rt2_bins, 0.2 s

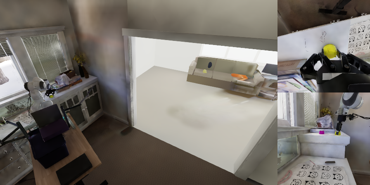R 428 -175 228, 19 1 -98, -7 100 -1, 55. Camera -2008 -5 1477, 63 -58 -52, -68 -73 0

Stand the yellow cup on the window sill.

0 128 128 140 128 128 128 212
